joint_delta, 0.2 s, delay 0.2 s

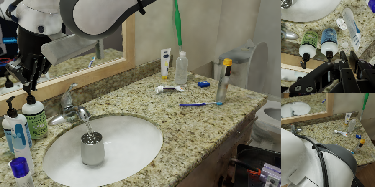R joints 1 18 20 -97 -21 135 32, 706 212 267, 39 -1 -92, 5 100 1, 13. Camera 246 626 527, 33 -83 -45, -93 -37 0

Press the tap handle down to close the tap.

R409432466415572510416495
